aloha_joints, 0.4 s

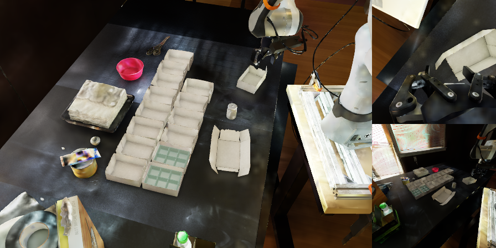R joints -2 18 -48 -150 39 159 -19, 222 -355 59, 0 0 -100, 91 40 0, 81. Camera 580 717 916, -1 -65 -76, -100 1 0
[-0.037, 0.322, -0.846, -2.625, 0.685, 2.780, -0.339, 0.92]

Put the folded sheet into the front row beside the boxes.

[-0.258, 0.477, -0.588, -2.541, 0.924, 2.838, -0.546, 0.92]
